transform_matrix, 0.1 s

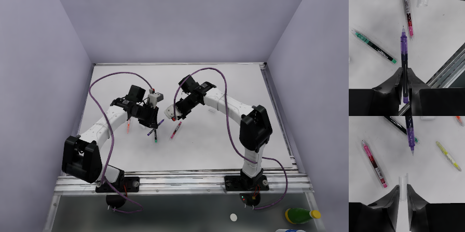R 309 32 128, -13 64 -76, 71 60 38, 13. L 251 127 127, 19 -58 -79, -57 -72 39, 9. Camera -167 45 951, 49 -1 -87, -1 -100 0
right matrix: -0.694 0.707 -0.134 0.309 0.488 0.599 0.635 0.032 0.530 0.376 -0.761 0.128; gripper: 0.013
left matrix: 0.803 -0.567 0.186 0.251 -0.377 -0.723 -0.578 0.127 0.462 0.394 -0.795 0.127; gripper: 0.009

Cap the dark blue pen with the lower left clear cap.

right matrix: -0.740 0.653 -0.160 0.317 0.414 0.630 0.657 0.034 0.530 0.420 -0.737 0.142; gripper: 0.000
left matrix: 0.764 -0.628 0.147 0.254 -0.407 -0.647 -0.645 0.116 0.501 0.433 -0.750 0.146; gripper: 0.000
